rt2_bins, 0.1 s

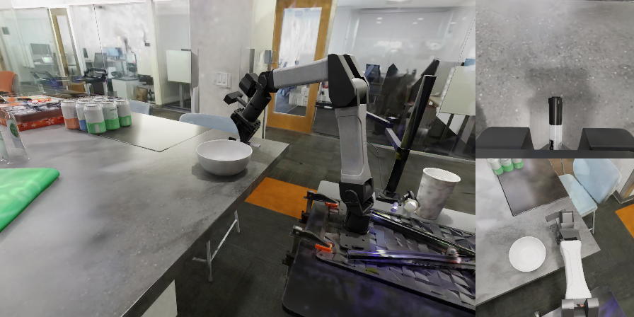R 409 -160 33, 53 -4 -85, -4 -100 2, 13. Camera 96 643 345, 36 -84 -40, -91 -41 5

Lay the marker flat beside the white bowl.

0 128 128 126 128 128 128 255
